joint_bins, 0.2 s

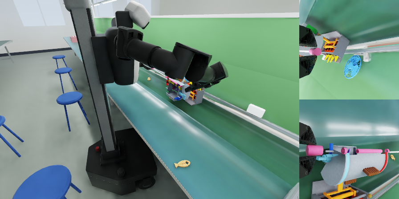R joints -84 -65 100 -96 -43 0 61, 416 -170 196, -12 70 -70, 98 18 0, 19. L joints -4 110 -67 -105 165 33 -50, 312 391 201, 74 -58 -33, 46 8 88, 15. Camera -78 -940 647, 23 83 -51, 96 -27 0

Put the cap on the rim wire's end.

128 128 128 128 128 128 128 18 127 130 130 118 132 123 136 0
